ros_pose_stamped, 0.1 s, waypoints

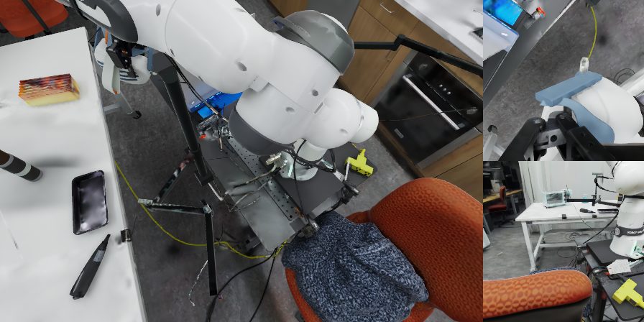R 367 -415 381, 9 7 -99, 76 64 11, 59. Camera 425 199 847, -26 -37 -89, -82 57 0
pose: {position: {x: 0.3673, y: -0.4153, z: 0.3810}, orientation: {x: 0.419, y: 0.906, z: 0.049, w: 0.028}}
gripper: {position: 0.0592}

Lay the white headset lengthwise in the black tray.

pose: {position: {x: 0.4148, y: -0.4298, z: 0.3394}, orientation: {x: 0.487, y: 0.873, z: -0.009, w: -0.021}}
gripper: {position: 0.0198}
